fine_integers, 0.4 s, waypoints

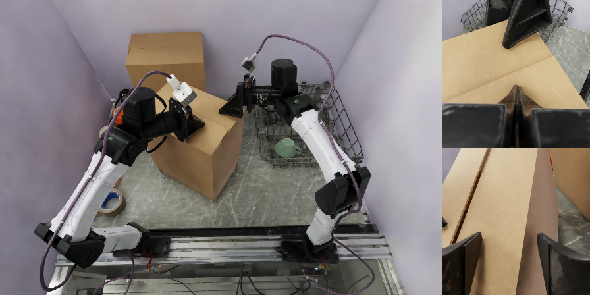R 365 9 380, 22 95 -20, 88 -28 -39, 70. L 272 80 401, 55 -79 -27, -82 -57 2, 0. Camera -178 9 956, 55 2 -83, 3 -100 0
36451,874,38001,-16848,-8532,-9837,7001,27226,8021,40133,18974,-9725,14207,0

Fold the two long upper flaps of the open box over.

36436,886,38001,-16850,-8527,-9841,7056,27164,8107,39277,19109,-10033,14084,0
